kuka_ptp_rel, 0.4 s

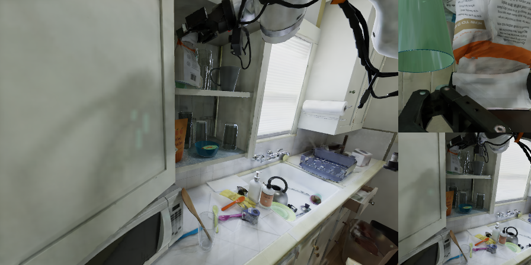R joints 19 -1 -10 -76 22 143 -25, 702 152 822, 87 37 -34, -40 92 -3, 80. Camera 299 494 646, 65 -71 -27, -73 -68 5

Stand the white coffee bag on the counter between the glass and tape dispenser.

PTP_REL {A1 -0.02, A2 0.11, A3 0.00, A4 0.09, A5 0.02, A6 -0.02, A7 0.00}
GRIP(39.9)
